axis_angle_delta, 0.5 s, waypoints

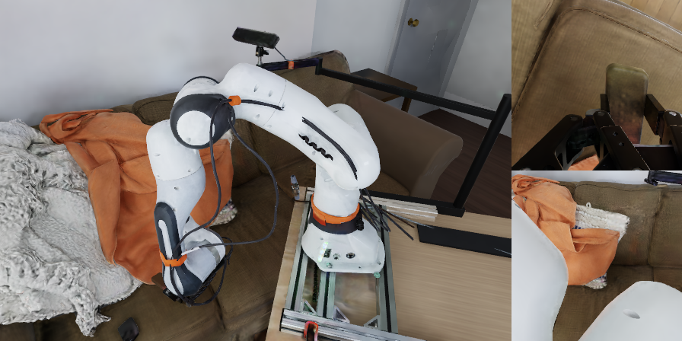R -110 417 75, 0 7 -100, -93 36 3, 38. Camera -672 38 1041, 78 20 -59, 24 -97 0

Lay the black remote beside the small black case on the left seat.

position: -4.6 2.0 -4.9; rotation: -0.05 -0.28 -0.96 9.5; gripper: 0.6
